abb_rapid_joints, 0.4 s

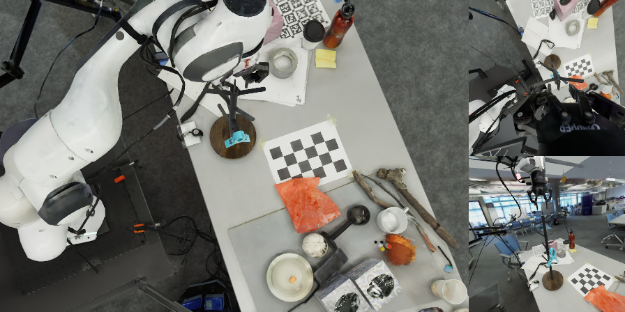R joints -5 15 17 -63 -5 75 128, 591 73 555, -6 -1 -100, 89 -45 -5, 48. Camera 470 -233 1465, 6 16 -99, 92 -38 -1
MoveAbsJ [-5.4,15.5,16.6,-63.3,-4.9,75.0,127.7], vmax, fine, tool0;
g_MoveTo 48.4;

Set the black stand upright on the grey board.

MoveAbsJ [-6.5,11.8,16.3,-71.8,-4.1,81.0,126.6], vmax, fine, tool0;
